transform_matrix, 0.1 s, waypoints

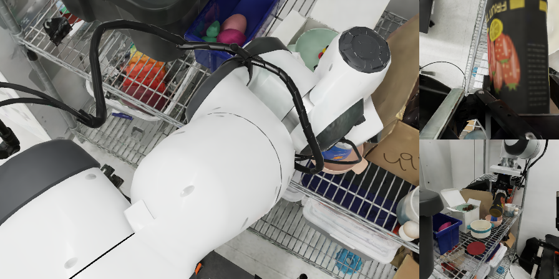R 617 -173 203, 9 7 -99, 94 33 11, 67. Camera 183 -235 1110, 31 21 -93, 56 -83 0
matrix: -0.338 0.937 0.093 0.617 0.941 0.333 0.066 -0.173 0.031 0.110 -0.993 0.203; gripper: 0.067

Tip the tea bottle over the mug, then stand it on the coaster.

matrix: -0.378 0.917 0.132 0.607 0.897 0.397 -0.195 -0.124 -0.231 0.044 -0.972 0.210; gripper: 0.027
